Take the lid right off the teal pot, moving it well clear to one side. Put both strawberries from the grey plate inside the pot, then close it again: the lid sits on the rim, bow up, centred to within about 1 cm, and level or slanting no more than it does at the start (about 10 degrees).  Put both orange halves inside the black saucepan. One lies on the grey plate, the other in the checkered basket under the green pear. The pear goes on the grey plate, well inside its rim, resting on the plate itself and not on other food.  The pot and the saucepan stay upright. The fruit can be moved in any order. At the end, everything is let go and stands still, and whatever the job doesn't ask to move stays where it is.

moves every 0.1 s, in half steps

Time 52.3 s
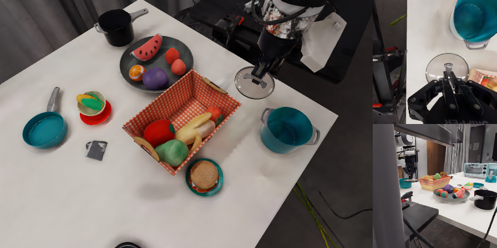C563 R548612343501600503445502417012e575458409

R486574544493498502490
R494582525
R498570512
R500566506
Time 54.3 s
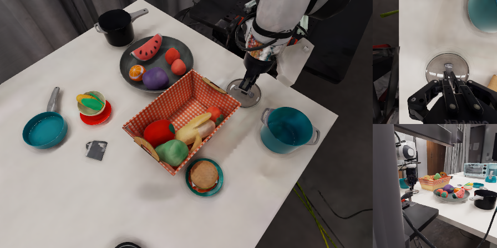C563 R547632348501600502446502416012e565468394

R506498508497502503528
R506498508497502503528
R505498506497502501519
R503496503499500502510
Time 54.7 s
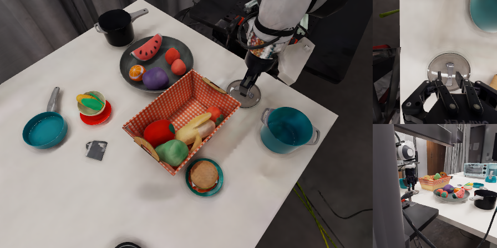C563 R548633349500600500446500416040e565468394

R500496500
R498494499
R499494497
R498494499
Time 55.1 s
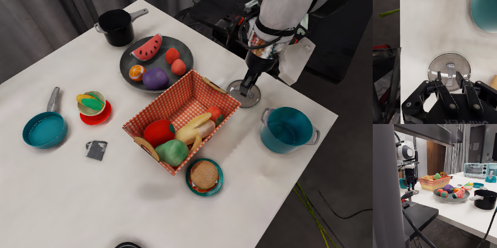C563 R548633349500600500446500416040e566468394

R498494499
R498496499
hold
hold
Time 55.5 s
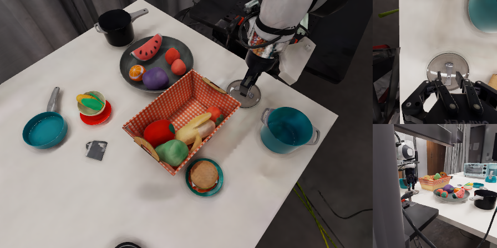C563 R547632348499600500446500416040e566468394

R501500504
R501500504
hold
hold
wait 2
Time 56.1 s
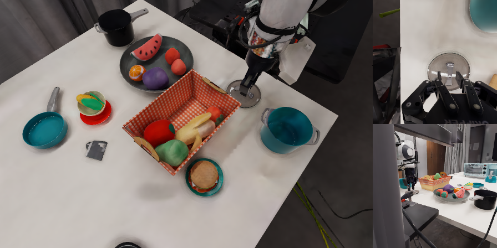C563 R548632349500600500446500416040e566468394

hold
R501480504
R504460508
R507434513
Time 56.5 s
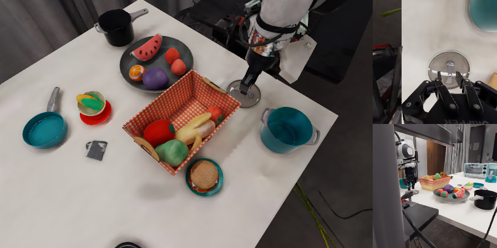C563 R547630349499600501446501416040e567466397

R511412518
R503400516
R495396515
R474402515496498499531
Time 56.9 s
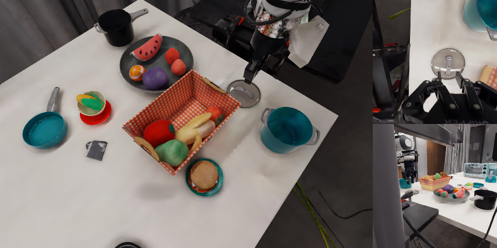C563 R547617351499600501445501417041e573459409

R459412517496496499531
R442430520496496499528
R432444523499494497519
R425458527499494497510
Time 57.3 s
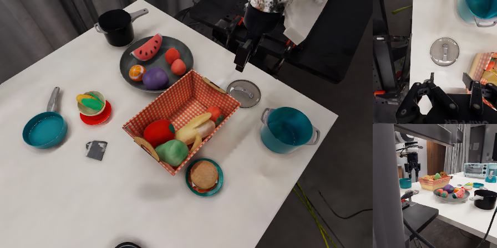C563 R539606354499600501446500416070e579455419

R419464525499494497500
R414468521497494497500
R411470516497494497500
R406480513497494497500
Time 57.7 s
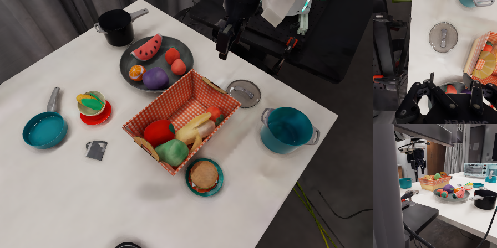C563 R527601360498600501448500415071e579454424

R403488510499494497500
R428496503499494497500
R427512505499494496500
R422524507499494496500
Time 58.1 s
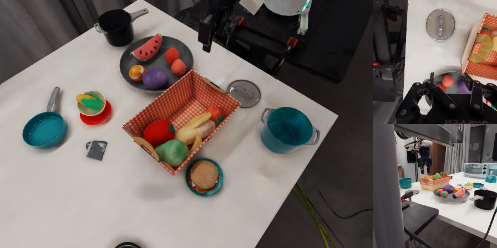C563 R517599363498600500449499414071e577454424

R410534512499494496500
R401540515499494496500
R397546516499494496500
R398548512499494497500
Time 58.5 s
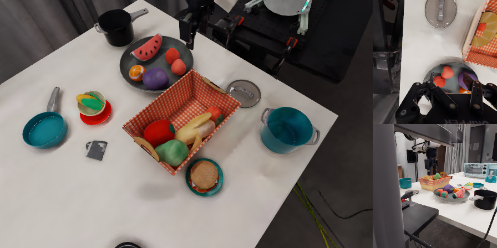C563 R505601368499600501450500413071e571456421

R420542502499494497500
R432548496498494499500
R444552491496494499500
R449554490496496499500
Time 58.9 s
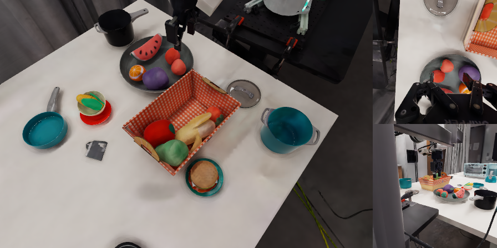C563 R498605370500600502452501412071e565458418

R452552492
R463550493
R471546491
R478544491
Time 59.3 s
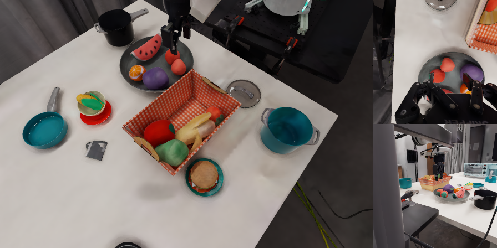C563 R495610371500600502452502412071e561460415

R482540490
R481540492
R483538493
R483534493
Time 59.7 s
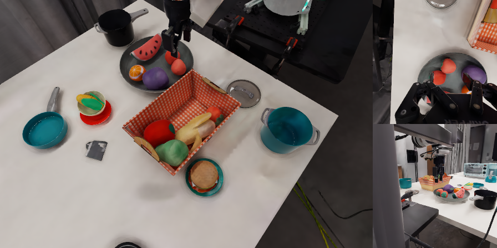C563 R495613372500600502452502412071e559461414

R483530493
R484524491
R484522491
R483520488
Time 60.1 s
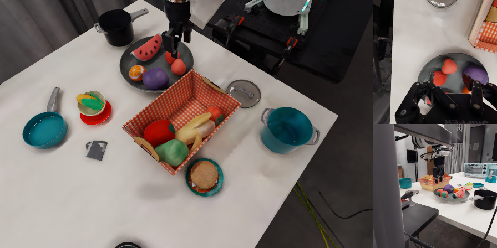C563 R495614372500600502452502412071e559462413

R483520488
R486518491
R490514493
R494508494
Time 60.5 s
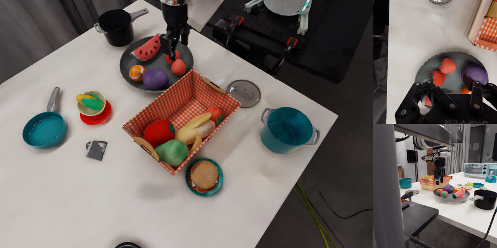C563 R493616371500600500453500412071e557463412

R498502493
R499498496
R503496499
R502496501
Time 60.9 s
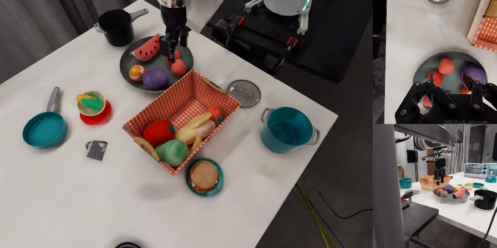C563 R493617370500600500453500412071e556464411

R504496501
R504496501
R504496501
R503496503
R503496503
R503496503
R497512497500500500495
R488526490500500500495
R489548488
R489564488
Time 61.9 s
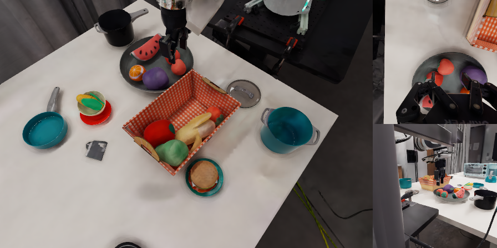C563 R493618370500600500453500412066e555465410

R488566490
R490566493
R490558493
R490548493
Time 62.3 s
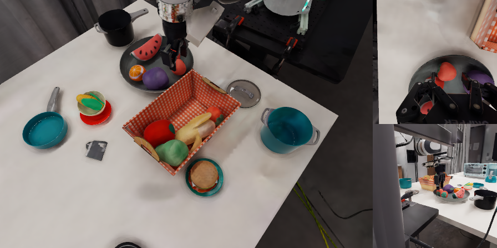C563 R493626370500600500453500412066e550469406

R490542493
R490536493
R490534493
R489528495
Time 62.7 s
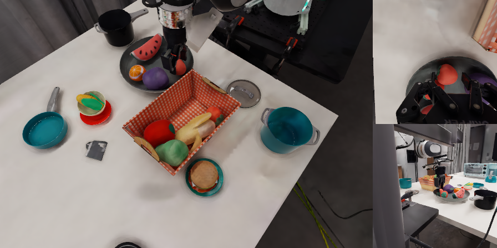C563 R493629369500600500452500412066e548471405

R493522496
R496518499
R500514500
R503512503
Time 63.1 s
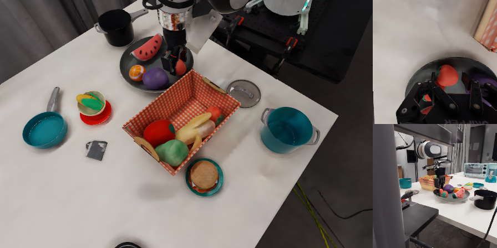C563 R493630369500600500452500412066e547472404

R503512503
R503512503
R501512503
R501512503
R501510503500498500460
R501508503500500500460
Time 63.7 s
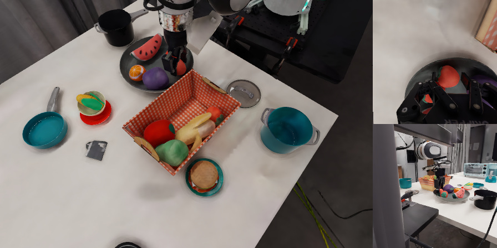C563 R493631370500600500453500412058e547472404

R500504500500500500460
R500500500500500500460
R501498498500500500460
R501498498500500500461
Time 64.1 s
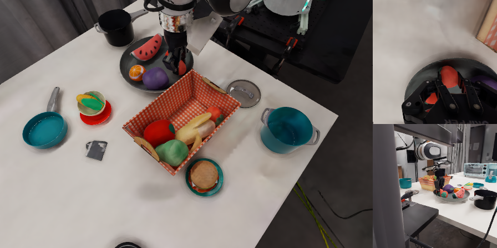C563 R493632370500600500453500412039e546473403

R501498498500500500461
R500498500500500500461
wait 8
R504476501
R507454504
R514426509
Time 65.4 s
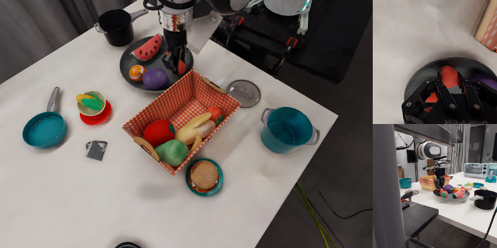C563 R493630369499600499453499412039e548471404

R524404516
R526388518
R524382518
R524382512
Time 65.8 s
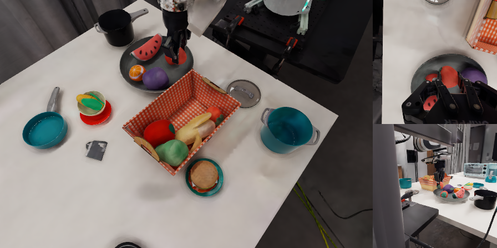C563 R494617369500600498453498412039e556464411

R524386505
R534398492
R544410480504504499490
R558430468506508500490
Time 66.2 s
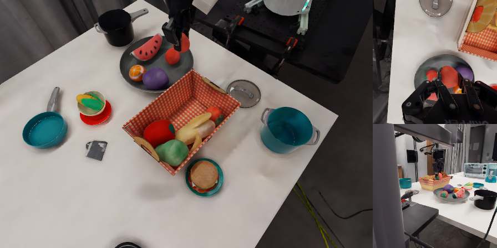C563 R497602366500600498454498411039e566458418

R567446458506510500490
R577458455506510502490
R579466453506510502490
R579468453506510502490
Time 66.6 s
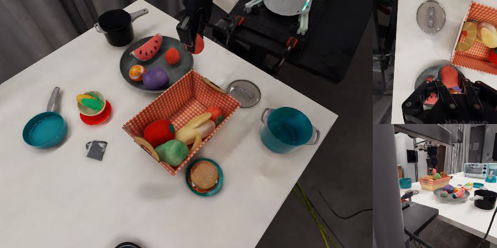C563 R507596357500600498451498413039e572456420

R577468455506512500490
R577474453506512502490
R576482452506512502490
R576488450506510502490
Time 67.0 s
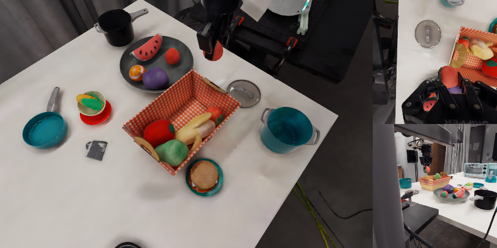C563 R518593348501600498448498414039e576455420

R576494450506510502490
R574496450506510502490
R573496447506512502490
R570504444506512502490
